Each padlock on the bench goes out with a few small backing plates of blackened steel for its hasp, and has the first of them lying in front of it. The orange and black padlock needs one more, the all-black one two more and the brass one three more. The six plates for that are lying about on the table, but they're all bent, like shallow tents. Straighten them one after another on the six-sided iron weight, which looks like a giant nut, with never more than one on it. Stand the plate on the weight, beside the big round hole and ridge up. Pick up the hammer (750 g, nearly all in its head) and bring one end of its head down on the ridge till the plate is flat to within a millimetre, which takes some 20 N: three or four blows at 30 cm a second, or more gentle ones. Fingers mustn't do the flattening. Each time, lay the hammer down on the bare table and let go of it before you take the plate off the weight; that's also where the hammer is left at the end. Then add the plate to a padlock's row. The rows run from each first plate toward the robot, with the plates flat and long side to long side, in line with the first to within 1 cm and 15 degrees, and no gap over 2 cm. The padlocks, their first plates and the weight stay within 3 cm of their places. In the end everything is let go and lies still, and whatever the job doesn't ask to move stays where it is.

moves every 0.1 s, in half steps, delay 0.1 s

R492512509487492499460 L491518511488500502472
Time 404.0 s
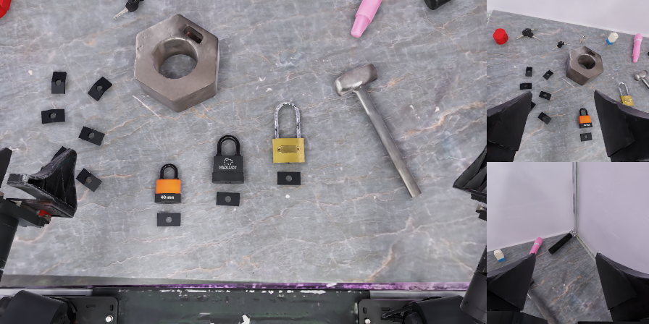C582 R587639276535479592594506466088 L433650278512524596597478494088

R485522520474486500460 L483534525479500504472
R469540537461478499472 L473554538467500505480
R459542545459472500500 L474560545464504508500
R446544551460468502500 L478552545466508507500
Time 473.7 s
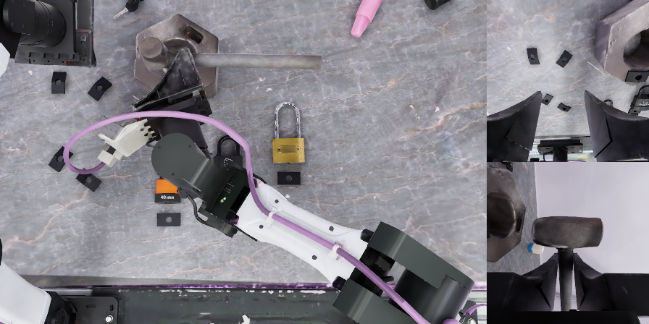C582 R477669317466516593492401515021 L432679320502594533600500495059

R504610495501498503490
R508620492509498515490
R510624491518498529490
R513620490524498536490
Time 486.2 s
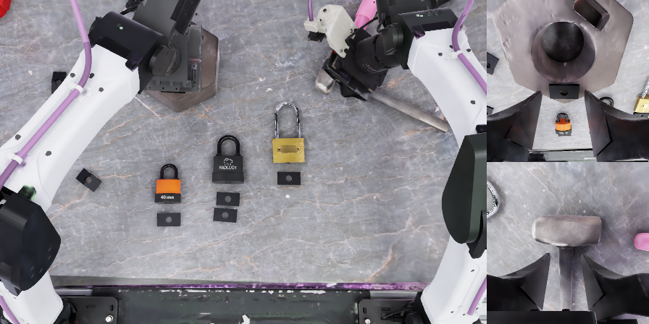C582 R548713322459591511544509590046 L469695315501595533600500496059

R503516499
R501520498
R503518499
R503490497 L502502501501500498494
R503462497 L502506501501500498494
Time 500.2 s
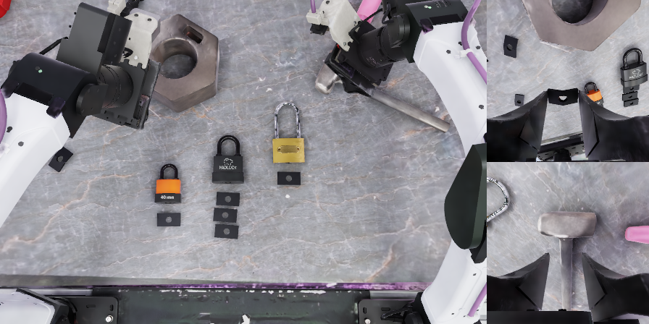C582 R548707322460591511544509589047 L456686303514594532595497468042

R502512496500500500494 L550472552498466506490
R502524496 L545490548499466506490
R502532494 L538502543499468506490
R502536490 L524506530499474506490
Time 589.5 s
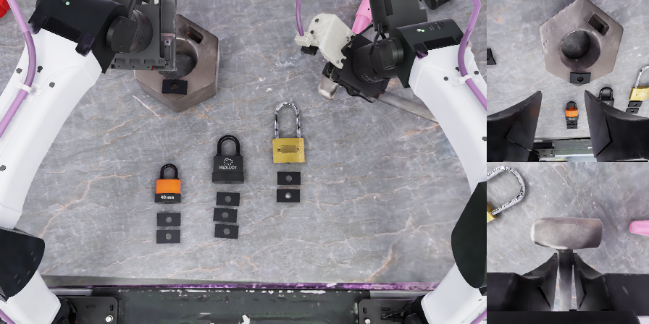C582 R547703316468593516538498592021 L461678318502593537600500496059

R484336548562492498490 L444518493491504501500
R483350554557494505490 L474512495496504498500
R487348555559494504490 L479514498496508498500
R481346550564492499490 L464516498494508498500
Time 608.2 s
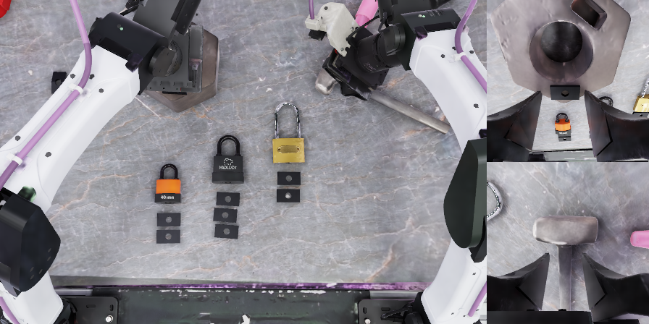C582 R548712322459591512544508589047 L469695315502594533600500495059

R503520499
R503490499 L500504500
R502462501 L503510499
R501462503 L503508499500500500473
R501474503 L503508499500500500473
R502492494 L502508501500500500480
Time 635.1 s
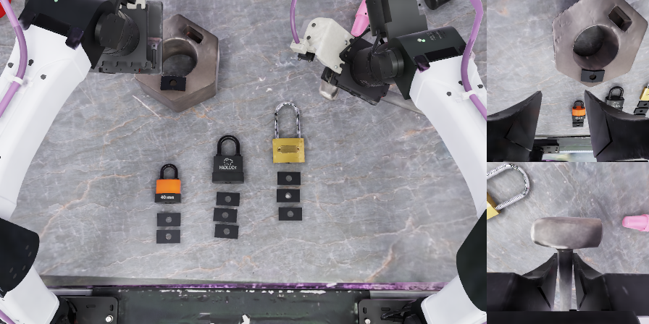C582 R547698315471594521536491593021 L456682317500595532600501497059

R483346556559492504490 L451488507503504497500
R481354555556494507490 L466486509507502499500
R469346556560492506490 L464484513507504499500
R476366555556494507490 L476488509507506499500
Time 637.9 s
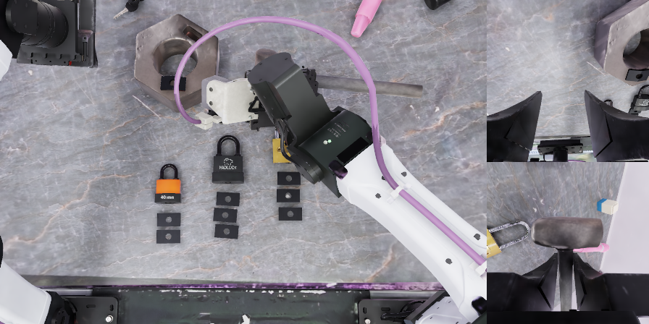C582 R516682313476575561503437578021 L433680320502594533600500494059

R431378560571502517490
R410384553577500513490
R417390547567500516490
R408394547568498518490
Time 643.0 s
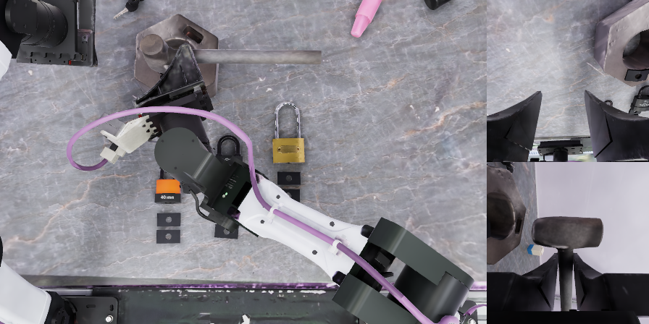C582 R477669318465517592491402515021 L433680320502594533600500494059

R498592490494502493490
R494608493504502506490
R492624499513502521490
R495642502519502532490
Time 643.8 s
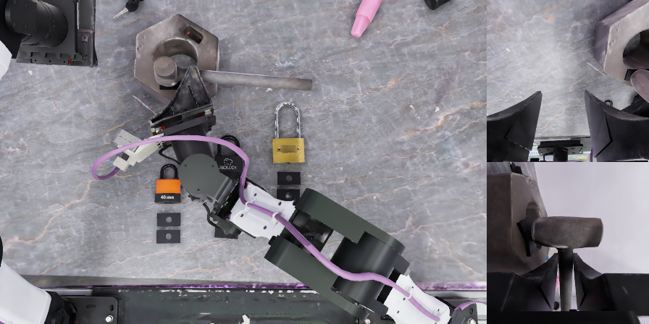C582 R477686317465501594507400504021 L433680320502594533600500494059

R500460496471498457490
R497502497486498481490
R493560501499498502490
R488612503511498520490
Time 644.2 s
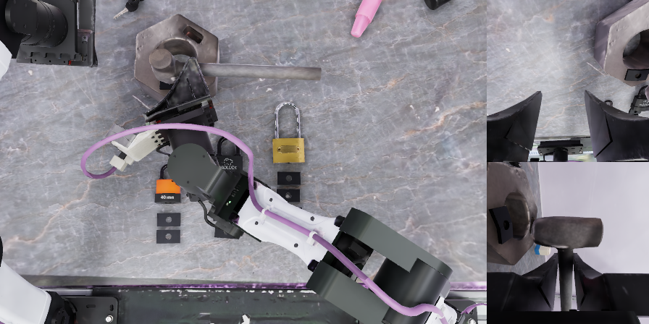C582 R479676317465511593496401511021 L433680320502594533600500494059

R488642502517498531490
R494578499504498511490
R499488497491498490490
R500462496476498466490
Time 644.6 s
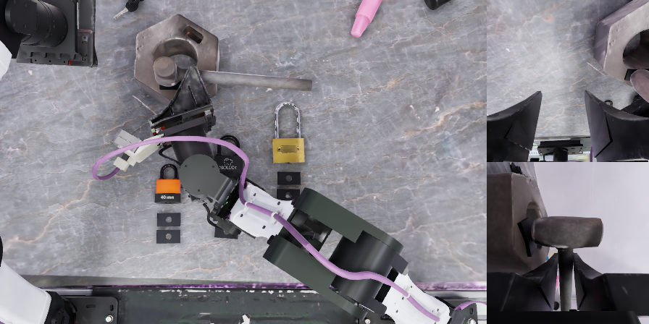C582 R477686317465501594507400504021 L433680320502594533600500494059

R500458496469500456490
R499502497484500482490
R493564501497498501490
R490616502508500521490
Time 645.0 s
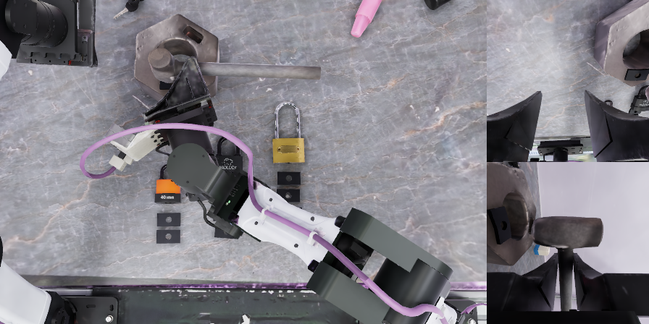C582 R478676317465511593496401511021 L433680320502594533600500494059

R490646502517498531490
R496582498504498511490
R500492496491498492490
R502460496475498467490
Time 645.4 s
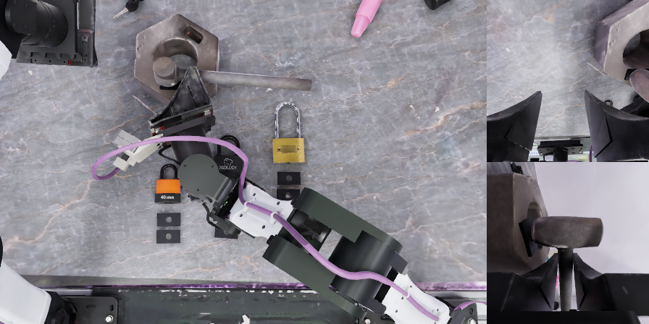C582 R477686317465501594506400504021 L433680320502594533600500494059

R499456497470500459490
R498502499486500483490
R493564501497500503490
R490616502508498521490
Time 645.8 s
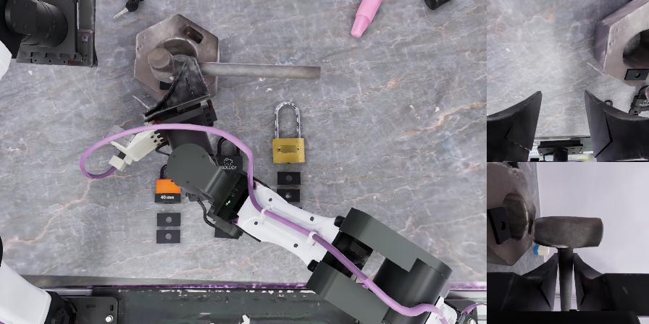C582 R478676317465511593496401510021 L433680320502594533600500494059

R490646502514498532490
R496580498503498512490
R500492496491498492490
R502460496476500470490
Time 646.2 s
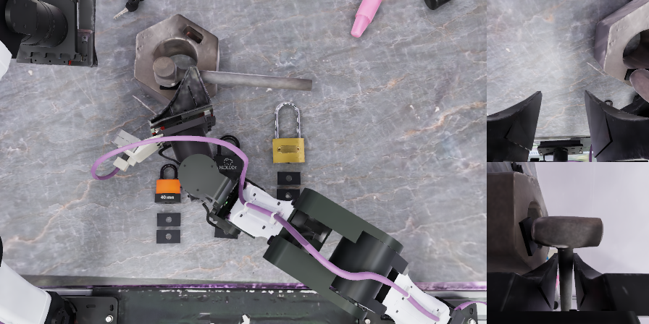C582 R477686317465502594506400504021 L433680320502594533600500494059

R499456497469500461490
R498500499485500485490
R491560501498498506490
R489614504509498524490
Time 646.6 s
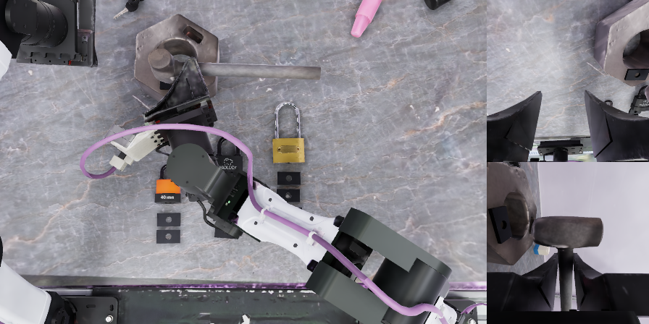C582 R478676317466511593495401510021 L433680320502594533600500494059

R490644502516498533490
R496582500502498512490
R500492496489498491490
R500446496477498473490
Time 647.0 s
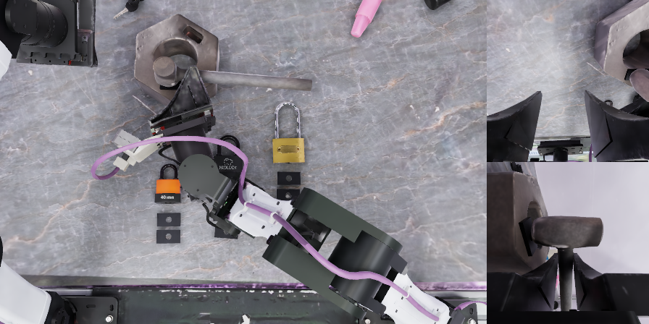C582 R477686317466502594506400504021 L433680320502594533600500494059

R500428496475498467490
R498446499483498479490
R493486501486498487490
R487522505487500490490
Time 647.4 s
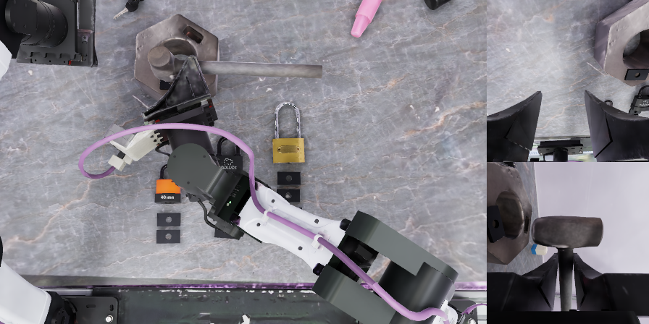C582 R479673316466511593496401510021 L433680320502594533600500494059

R487540505487500490490
R487532505492500494490
R486520507
R486512507
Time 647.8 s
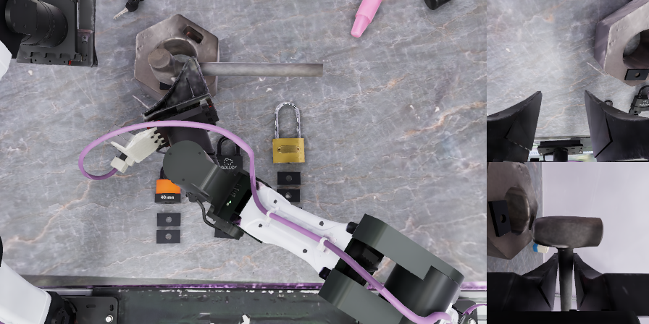C582 R479675316466517592490402514021 L433680320502594533600500494059

R486512507
R491518505
R497524501
R501520498
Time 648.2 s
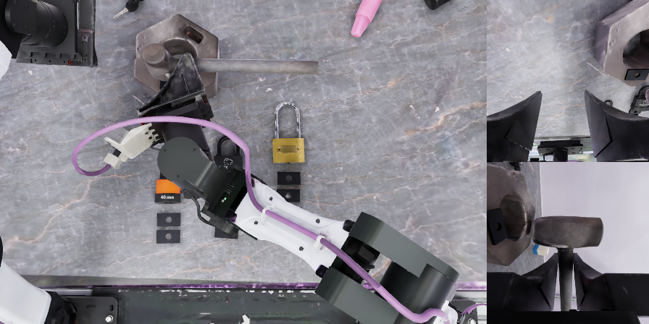C582 R477675317466516593492401515021 L433680320502594533600500494059

R501508498
hold
R503496499
R503496499
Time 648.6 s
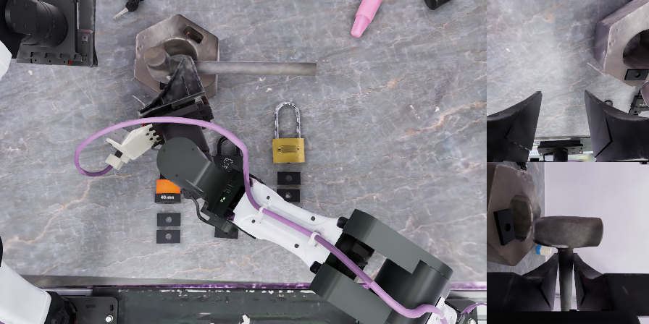C582 R477677317466518592491402516021 L433680320502594533600500494059

R502496496
R503496499
R503496499
R503496499
R503496499
R501496498
R503496499
R526498500485504504490
R551500502470508509490
R578502505455510513490
R599496508447514516490
R614494512445518518490
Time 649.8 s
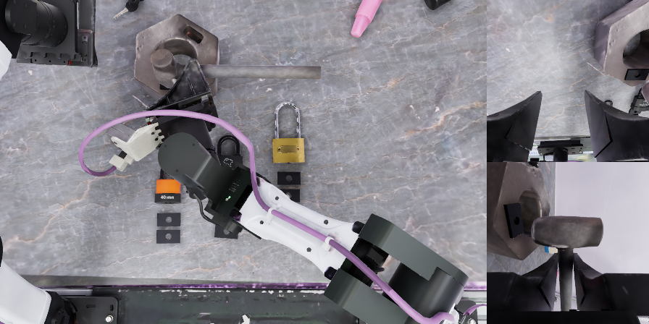C582 R479679316466526590493403525021 L433680320502594533600500494059

R617506511443518517490
R612524503440516513490
R605536495436514512490
R600540491436512512490
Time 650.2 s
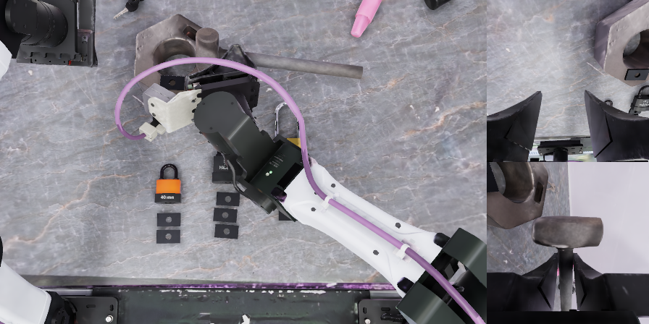C582 R497677321470545584508413549021 L433680320502594533600500494059

R596530489437512514490
R593514492440512518490 L514502497
R589500495443514521490 L528504497
R585498495445514522490 L554506495
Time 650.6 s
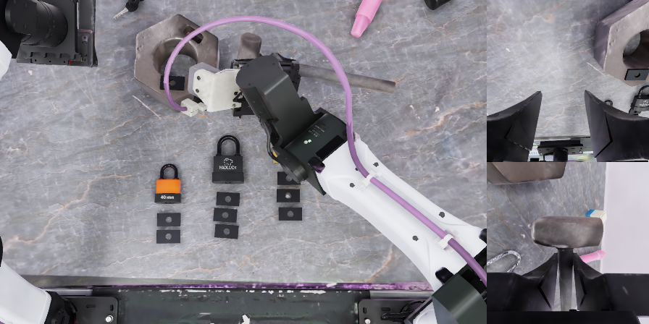C582 R512686321473567570516432571021 L433680320502594533600499494059

R583504490443512521490 L575510493
R581518483441510520490 L591512491
R579534478436510518490 L592516494
R575554473432508516490 L587520496500494500500
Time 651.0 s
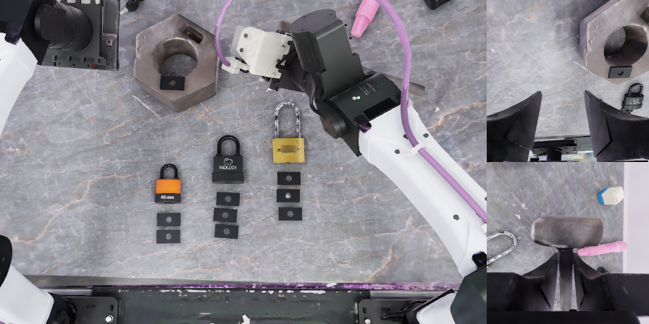C582 R526685325471576558530450581021 L443680319504594533600499492059

R570574469427508517490 L585520500500492500500
R562596461423506517490 L586516502502492501500
R558606451418506519490 L587512505504492500500
R550606445417506521490 L585512504504492500500
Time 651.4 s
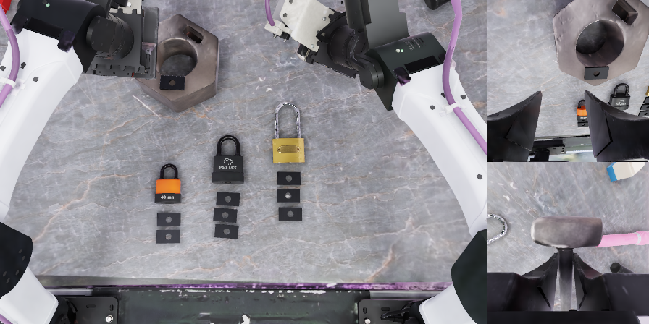C582 R538691329469584544539469587021 L456684317503595531600499492059

R538596442421504522490 L576514505504492500500
R521574437432502521490 L560512508504492500500
R508564430445498518490 L538520508504492500500
R499554426456494516490 L520526509506494501500
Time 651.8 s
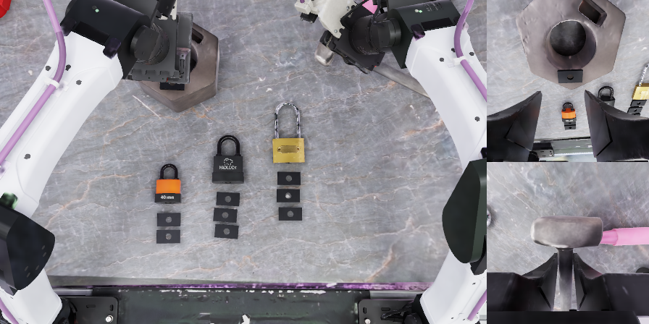C582 R547703331467590528546490588021 L467687316503595530600499493059

R497550427461494516490 L512528512506494501500
R496552429461494514490 L509534508504496502500
R502560429462494512490 L510530507
R504564425460494511490 L510528507
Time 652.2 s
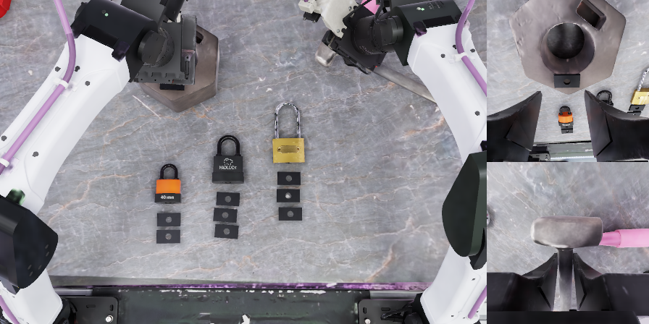C582 R547704331465590527546492588021 L468689316502595532600499495059

R504566421458494510490 L509530504
R502566420458494510490 L509530504
R499564421460494511490 L509532504
R498562423460494511490 L509532504
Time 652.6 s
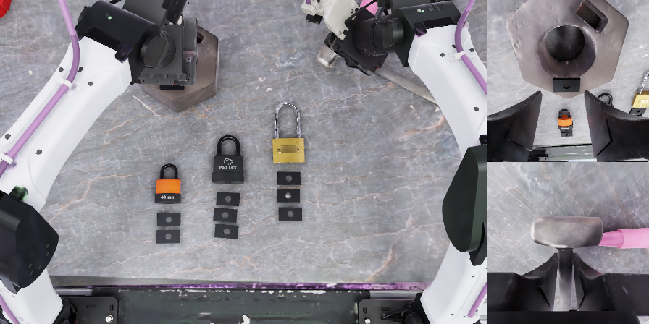C582 R548707331465590526546492588021 L468692317502595532600499495059

R496556422460494511490 L509526504
R496552422460494511490 L509520504
R496546422462494512490 L509514504
R495546420460494511490 L508514501
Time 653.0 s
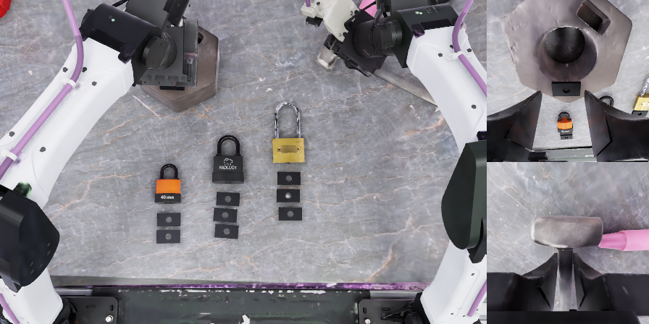C582 R548709332465590526546492588021 L468694317502595532600499495059

R495544420460494511490 L508514501
R495544420460494511490 L506512501
R495542420461496509490 L504508500
R496534422465496507490
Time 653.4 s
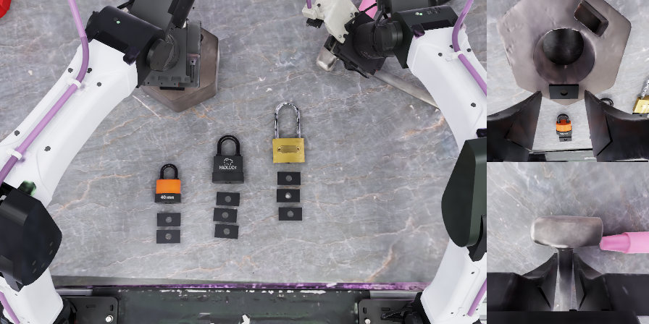C582 R548711331463590524545495589021 L469695317502595532600500495059

R496520433470496504490
R494506447476498505490
R497500457480498502490
R500500465483500499490
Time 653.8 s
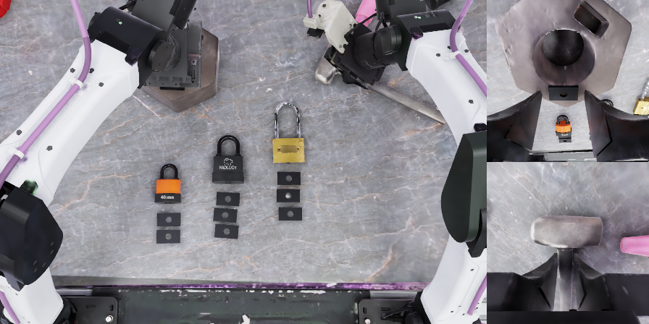C582 R548715325460590516544504590021 L469696317501594533600500496059

R502500475487500499490
R502498486492500499490
R501498492
R502498496
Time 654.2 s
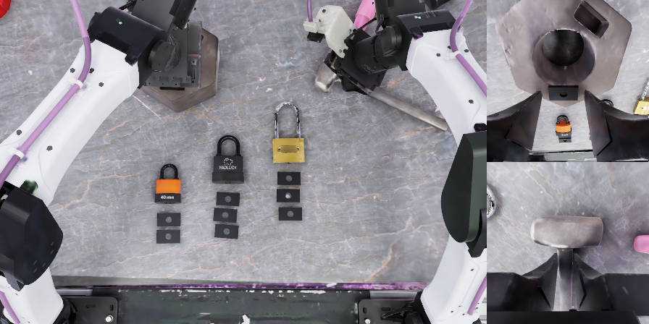C582 R548715322459591511544509590021 L469696317501594533600500496059

R502498496
hold
hold
R500498504
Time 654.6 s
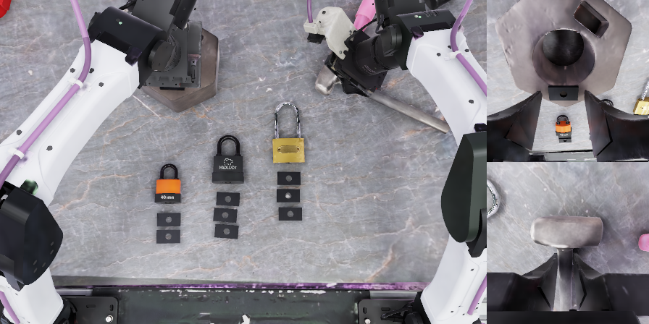C582 R548715321460591509544510589021 L469696317501594533600500496059

R499498506
R501498509
R501498509
R501500509
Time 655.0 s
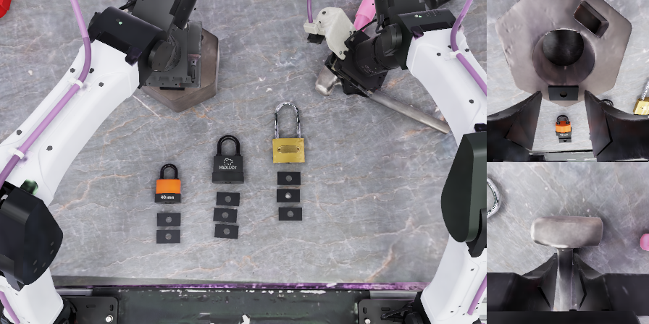C582 R548715321460591509544511589021 L469696317501594533600500496059

R499500506
R500500504
R500500504503500499527
R502500505503500499527
R502500505503500499525
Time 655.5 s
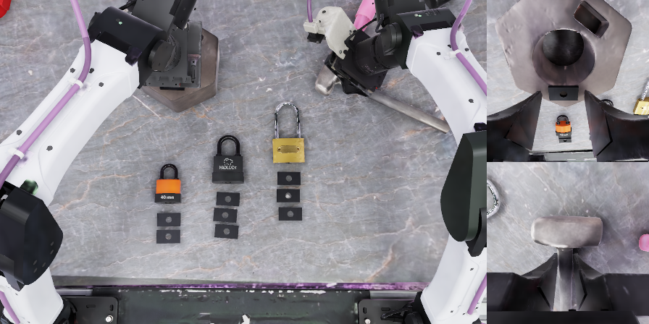C582 R547714322459591510544510589034 L469696317501594533600500496059

R507508490
R508516477492502494500
R508514477492502494500
R508514477492502494500
R509486478493502495500
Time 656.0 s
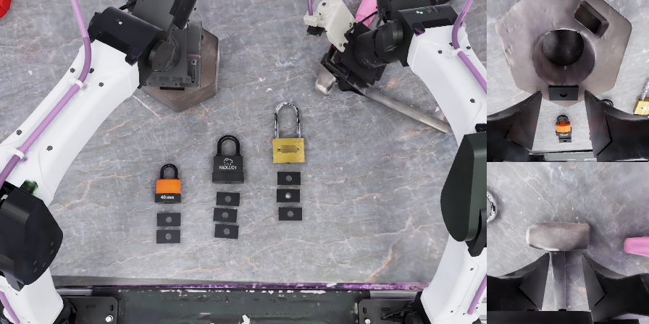C582 R547713324458590513543507590047 L469696317501594533600500496059

R511456481493502495500
R509452489 L498500499500500500473
R507456499 L501500498500500500473
R504468506 L500500500500500500481
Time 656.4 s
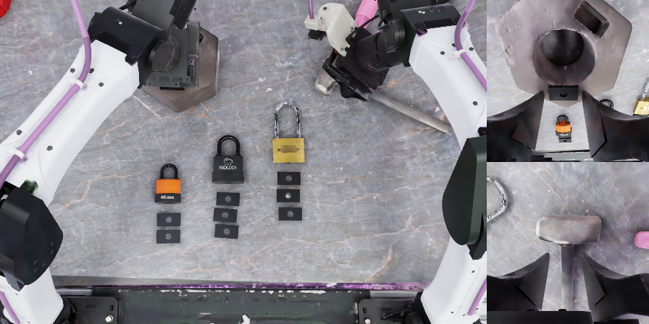C582 R547711321459591509543511589047 L469696317501595533600500496047

R504478506 L500498500502500501492
R503482508 L500498500502500501492
R504482511 L500498500502500501492
R504468511 L505476493
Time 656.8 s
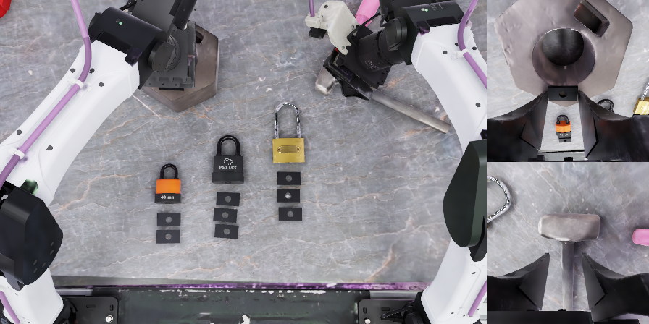C582 R548709321459591509544511589047 L469696317501595532600500496041

R503458508 L509456489
R500440504 L524442469
R500428500 L539428456
R499420497 L553424449506496496490
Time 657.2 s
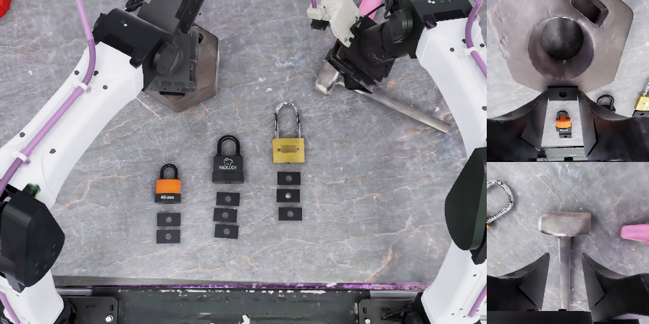C582 R548703323460591511544508590047 L470695313500595530600502494041

R501420492 L556428446509494495490
R503430488 L555440443509492495490
R502440486494500499500 L553454442506492496490
R503466484492500499500 L552468440505490498490
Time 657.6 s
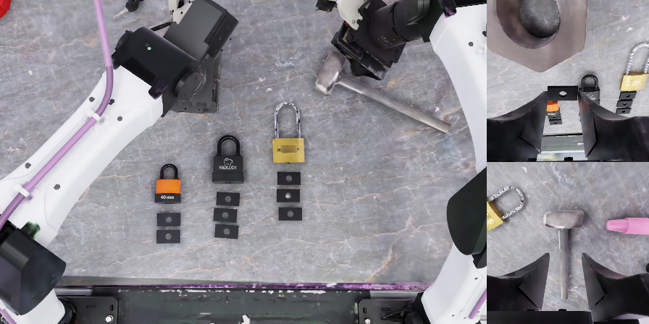C582 R548690324460591513544506590047 L480687304501595531600501492041

R502486486492500499500 L549478436503490499490
R502502486494500499500 L548484434503490499490
R500508489 L546486435503490499490
R500508496 L546486435503488497490
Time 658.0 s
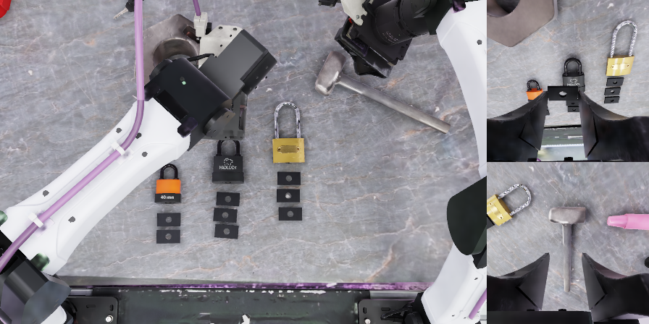C582 R548686323460591512544508590047 L489686293501595531600501492041

R500508496 L547488437505488498490
R500508496 L547490437505488498490
R500508496 L548492438504490500490
R500508496 L548494438503490499490
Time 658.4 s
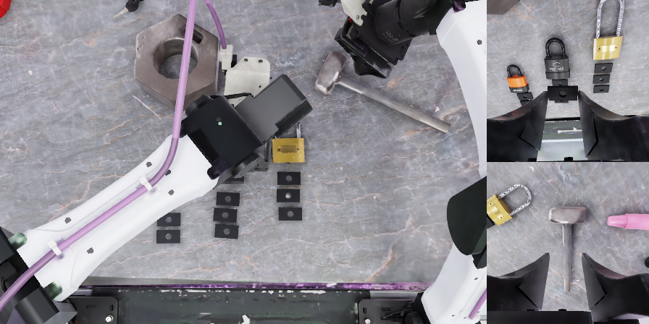C582 R548686323460591511544508590047 L498686282502595532600501493041

R502506496 L548496438503488499490
R501504498 L549500441503488499490
L553504442504488500490
L556512446504490500490
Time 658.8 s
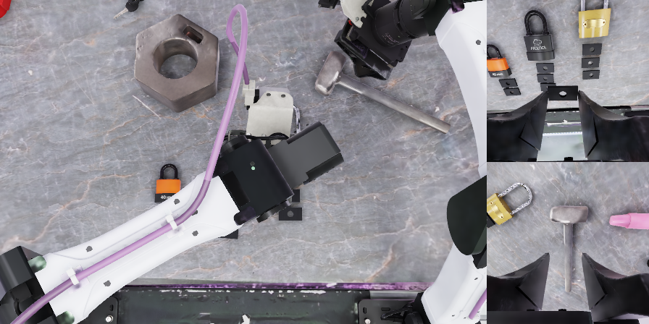C582 R548687322460591510544509590047 L505686271502595532600501493041

L558520446504490502490
L555528448504488502490
L554530449504488502490
L547544457504488500490
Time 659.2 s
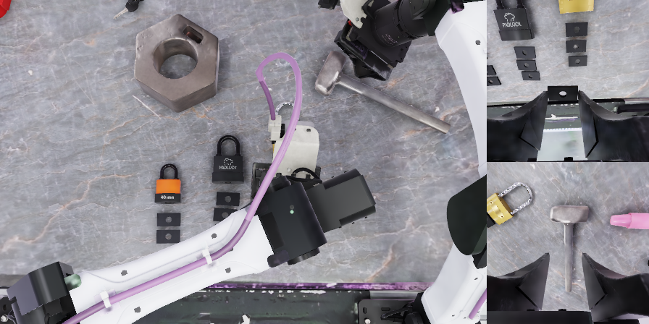C582 R548687322460591510544509589047 L514689259501595532600501494041

L541554465504490500490
L527570483504490500490
L516582498504490500490
L508576506504492502490
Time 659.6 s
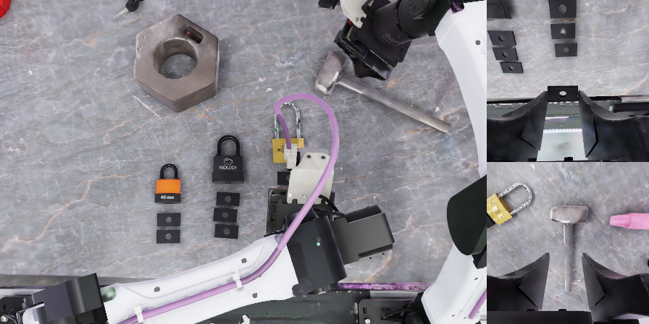C582 R548687322460591510544509590047 L519696252501595532600501496041

L510566513504494500490
L514552517506494496490
L511548516505496498490
L508546517504496500490
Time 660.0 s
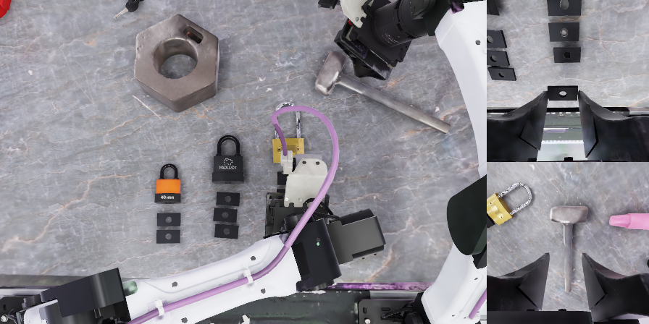C582 R548687322460591511544509590047 L519703251500595532600502497041

L509544515
L505536513
L503534514
L502532516
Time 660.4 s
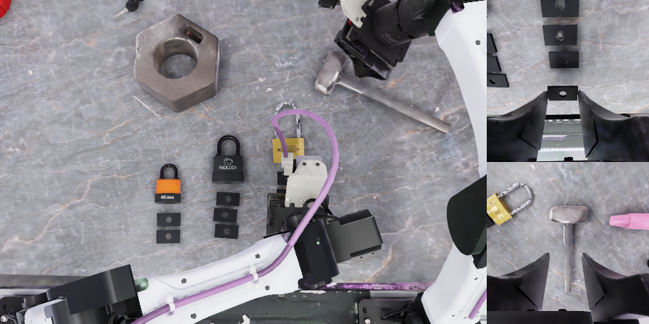C582 R548687322460591511544509590047 L520708252501595533600500497041

L502534516
L499534517
L497530516
L496524515
